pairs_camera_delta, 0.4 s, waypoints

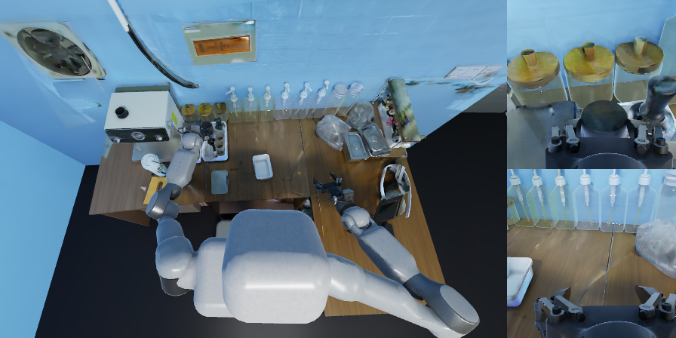R 341 32 1124, -20 -54 82, 97 -23 9, 89. L -286 -258 1374, 5 -48 88, 100 7 -2, 64. Camera 1276, 0 -35 -94

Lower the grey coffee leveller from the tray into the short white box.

L: position x=+20 y=-10 z=-87 rotation rx=+4.1 ry=-0.2 rz=+10.4 grip=-42
